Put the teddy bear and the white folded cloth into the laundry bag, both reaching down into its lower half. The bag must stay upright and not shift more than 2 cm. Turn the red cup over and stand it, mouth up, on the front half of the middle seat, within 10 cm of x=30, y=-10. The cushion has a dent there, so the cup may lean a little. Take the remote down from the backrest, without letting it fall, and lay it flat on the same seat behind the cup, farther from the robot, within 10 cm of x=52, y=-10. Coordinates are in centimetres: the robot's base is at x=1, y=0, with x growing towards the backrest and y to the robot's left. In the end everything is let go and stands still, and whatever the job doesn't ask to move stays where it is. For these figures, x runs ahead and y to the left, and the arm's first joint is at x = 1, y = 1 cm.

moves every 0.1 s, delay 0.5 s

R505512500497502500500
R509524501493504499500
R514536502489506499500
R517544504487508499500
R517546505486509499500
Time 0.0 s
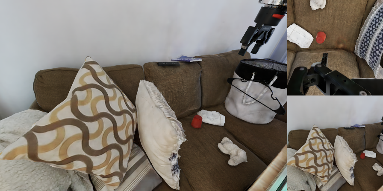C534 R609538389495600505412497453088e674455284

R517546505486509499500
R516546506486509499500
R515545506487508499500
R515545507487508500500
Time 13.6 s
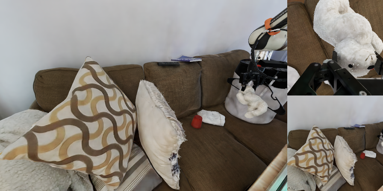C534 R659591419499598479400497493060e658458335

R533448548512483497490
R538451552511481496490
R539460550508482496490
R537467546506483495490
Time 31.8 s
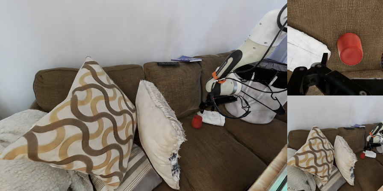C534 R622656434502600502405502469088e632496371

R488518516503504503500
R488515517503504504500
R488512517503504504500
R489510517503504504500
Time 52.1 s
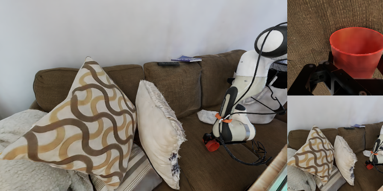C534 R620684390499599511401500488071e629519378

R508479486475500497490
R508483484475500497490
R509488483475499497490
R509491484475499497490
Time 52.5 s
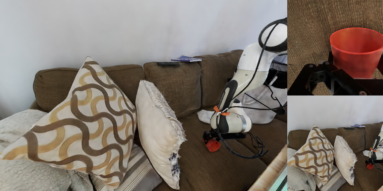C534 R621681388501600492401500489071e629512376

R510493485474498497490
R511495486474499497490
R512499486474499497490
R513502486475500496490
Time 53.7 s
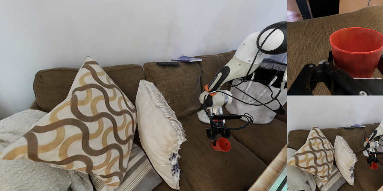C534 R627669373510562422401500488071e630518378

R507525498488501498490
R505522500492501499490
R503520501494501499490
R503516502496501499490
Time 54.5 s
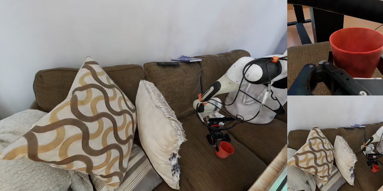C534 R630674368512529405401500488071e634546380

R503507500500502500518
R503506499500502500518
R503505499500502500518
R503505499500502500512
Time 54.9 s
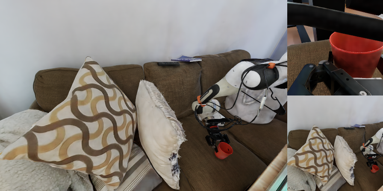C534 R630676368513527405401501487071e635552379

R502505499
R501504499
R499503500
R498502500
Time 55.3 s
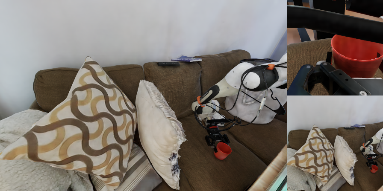C534 R630677369513527405401501487081e635553379

R498501500
hold
hold
hold
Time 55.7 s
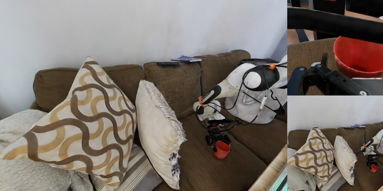C534 R631678368510526404401501489088e638554380

hold
hold
hold
hold
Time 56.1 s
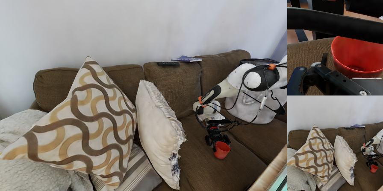C534 R631678368511527404401500489088e638554380

R502500500
R502500500
R502499500
hold
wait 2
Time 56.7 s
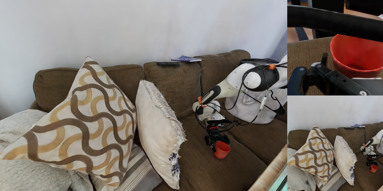C534 R630678368511527404401501488088e637554380

hold
hold
R498495504
R497490509502500501500
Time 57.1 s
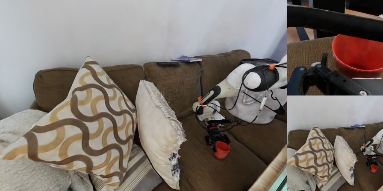C534 R631678369512527404401501488088e637554380

R496480518506500502500
R495470525509500503500
R495458530514499503500
R496449532517499503500
R497443532520497501500
R498441530521495500500
R499444527522493497500
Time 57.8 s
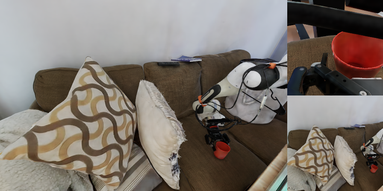C534 R630677372511531406401501488088e637549380

R501448525523491494500
R502456524524490492500
R502461524524489490500
R503468527524488490500
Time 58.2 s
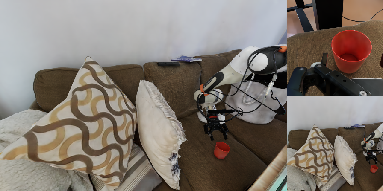C534 R628665385512549414401502487088e634530381

R505474530523488490500
R507483536523487491500
R508489540522486492500
R509496544522486493500
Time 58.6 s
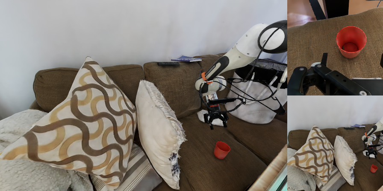C534 R628652395523567430403512479088e628509375

R509500547522485493500
R507500533515489495500
R507501534515489495500
R507502539517488495500
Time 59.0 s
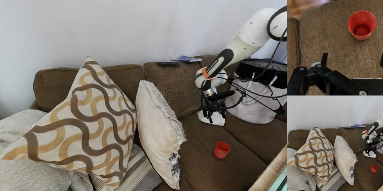C534 R628647406538579452408526470088e622499368

R506502532513491495500
R506504535515490495500
R506506541517488494500
R505506534513490495500
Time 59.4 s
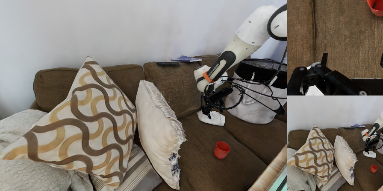C534 R630647418548584473414537464088e618497364

R506508536514489494500
R506508542517487494500
R505507535514490495500
R505513535514490494500
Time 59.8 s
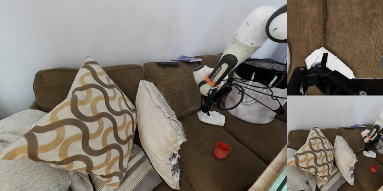C534 R631647427552585489419545461088e615498361

R505518537514489494500
R504529539514490495500
R504539539513491495500
R502537532509493496500
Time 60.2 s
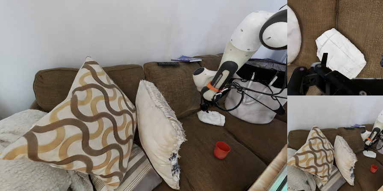C534 R633648439556582511427555460088e609502359

R501541527507495496500
R499541523505496497500
R498540521504497498500
R498537519503498498500
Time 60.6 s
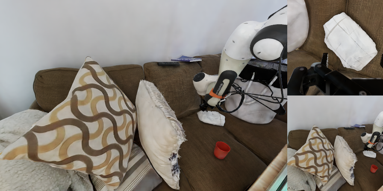C534 R634651445557579524432561461088e604509357

R499528516
R499525514
R500523513
R500522512
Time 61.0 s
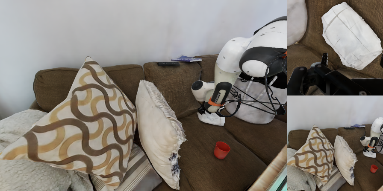C534 R635661450558576530435565461088e601521358

R501521510
R501521508
R501521507
R500521506
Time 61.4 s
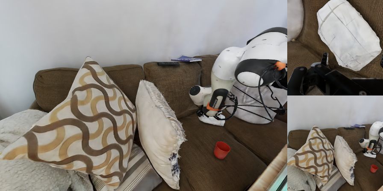C534 R634668452558574533437567461088e601529359

R500521505
R500518504
R500516504e510510510
R499514503e510508510
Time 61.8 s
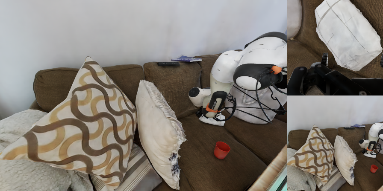C534 R634671454558574534438568461088e601532360

R499512503
R500510503
R501509502
R502508502
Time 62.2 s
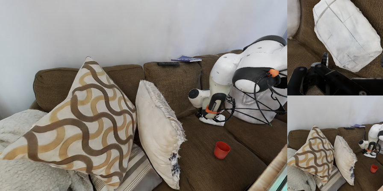C534 R635673454558573535438568461088e602535360

R502506502
R501503501
hold
hold
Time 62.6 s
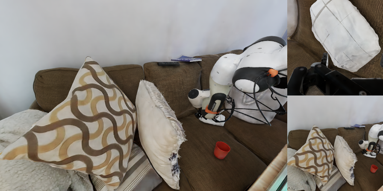C534 R634675455558574534436567461088e603536361

R499499498
R500499499
R500499499
hold
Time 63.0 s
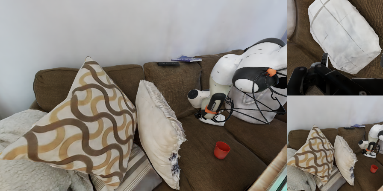C534 R635676455558574533436567462088e604537363

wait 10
R501499499
R502501500
R502504500
R502507501500499500500
R502509502
R501510502
R500511504
R499513506502498501500
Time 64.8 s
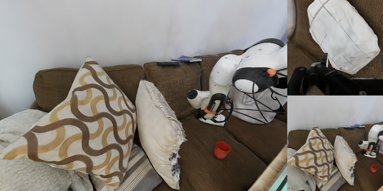C534 R634677455558574533436567462088e604537363

R498512507502498502500
R498513508502498502500
R498514509502497502500
R497513509502497502500
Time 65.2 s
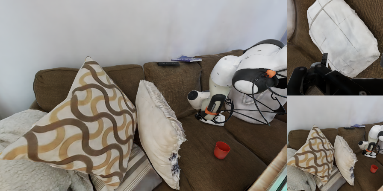C534 R636678454559574532437567461088e604538363

R497514509501497502500e508512506
R497515509501497502500e509512507
R497514510501497503500
R498516509501498503500
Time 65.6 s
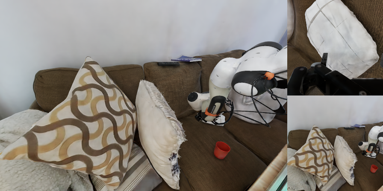C534 R636680454559574532437568461088e605540363

R497517508501499504500
R497516507500499504500
R496515507500499504500
R496514507500499504500
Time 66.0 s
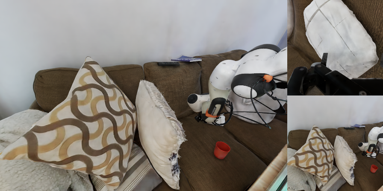C534 R637682454560572534439569461088e605542363

R495514507500499504500
R495514506500499504500
R496514506500499504500e513506510
R496514505500499504500e514506511
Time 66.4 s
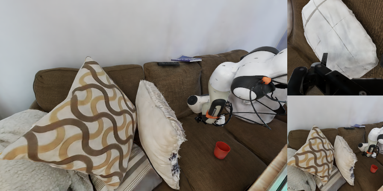C534 R637684454560572535439569461088e606544363

R497514505499500504500
R497513505499500504500
R496512505499500503500
R496512505
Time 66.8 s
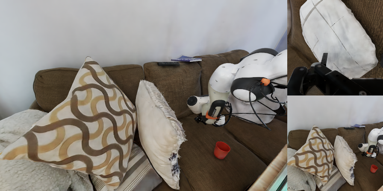C534 R637686455560572536440569461088e606546363

R496513504
R497513503
R498513503
R498514503
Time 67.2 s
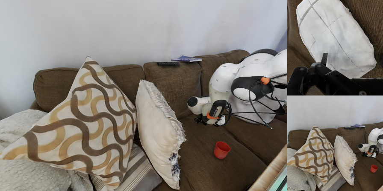C534 R637687455559573536439569461088e608546365

R498514502499501503460e513507509
R498514502499501503460e513507509
R500500500500500500460
R500500500500500500460
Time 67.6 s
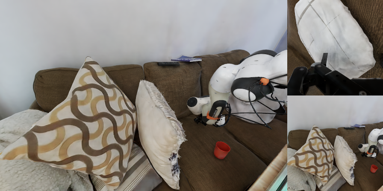C534 R637688456559573536439569461088e608547365

R500500500500500500460
R500500500500500500460
R501501500500500500460
R502501500500500500460
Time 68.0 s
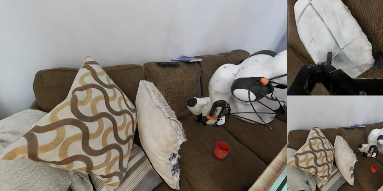C534 R636688456559572536439569460070e608547365

R502501500500500500460
hold
hold
hold
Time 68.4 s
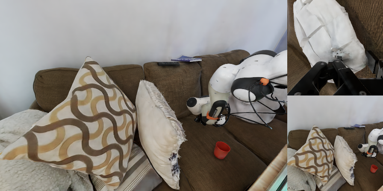C534 R636688456558572537440569460046e608547365

hold
hold
hold
hold
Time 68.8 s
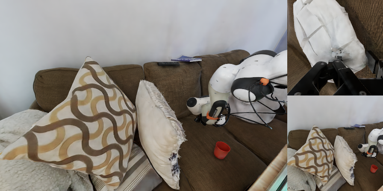C534 R636688456559572537440569460046e608547365

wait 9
R500494501
R500488501
R500475500499500502490
R500463500498500503490
R500445498496501506490
R500432496494501508490
R498423493491500511490
R495419490489499513490
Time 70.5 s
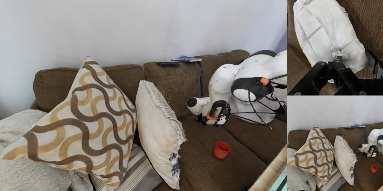C534 R636688456558572537439569461046e608545365

R492417487489499515490
R488417484488499516490
R485418482488499516490
R484418482488498516490
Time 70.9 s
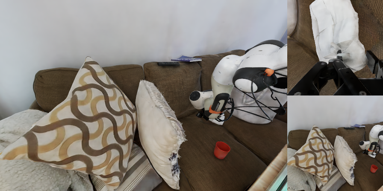C534 R639673459556575536436567461046e609533366

R485426483489498515490
R487433482490499513490
R487453483492499509490
R487471483494499506490
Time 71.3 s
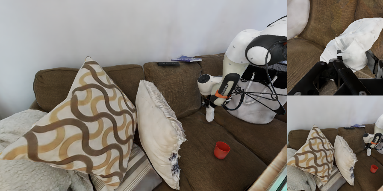C534 R640652461548583530429556457045e617510368

R486485484495499504490
R486493486496499503490
R487495489496499502490
R488493492497499502490
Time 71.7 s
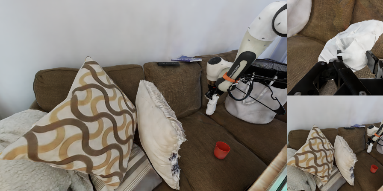C534 R640634460538589524423545454045e628493367

R491491494
R494491496
R498494497
R501497499
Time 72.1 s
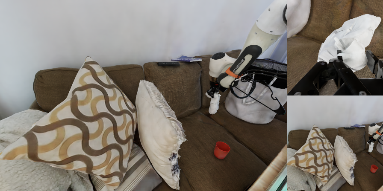C534 R639632458536590523423543453045e631489366

hold
R501503500
R500503501
R499503501
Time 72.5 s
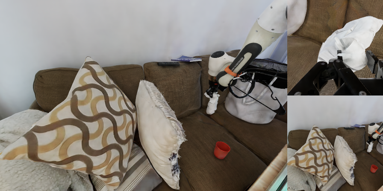C534 R636630456535591521423541451045e631487365

R499502502
R499502502
R499502502
R499502502
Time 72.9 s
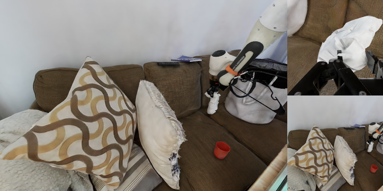C534 R637630456535592521422540451045e632486364

R499502502
R499502502
R499502503
R499501503
R499501503
R499501503
R499500503
R499500502
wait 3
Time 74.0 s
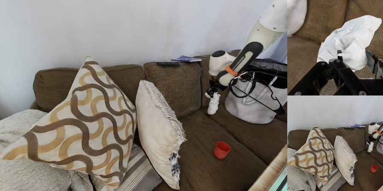C534 R637630456535592521423540451045e632486364

hold
hold
R501487500500500502490
R501473501499500504490
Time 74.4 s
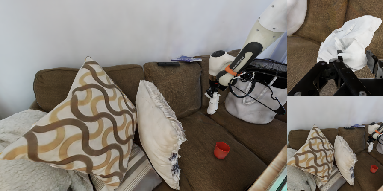C534 R636630456535591521423540451044e633486364

R502451501498499507490
R504431500497499510490
R508418495496498511490
R510412489495498511490
R509411485494497512490
R507413482494497512490
R506415482494497512490
R506417483494497512490
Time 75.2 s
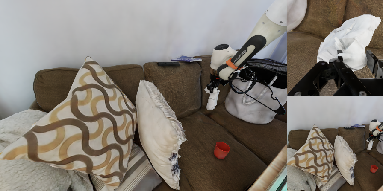C534 R635620460529593522420536452044e637481362

R507419484495496511490
R508419487495495510490
R511422493496493509490
R514425498497491507490
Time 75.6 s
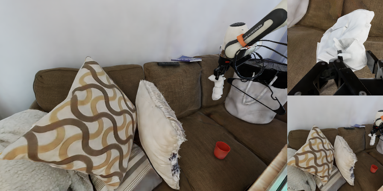C534 R637592462515597519415523452044e648468351

R520430504499489505490
R524434507500487503490
R530439512501484500490
R534443515502482498490
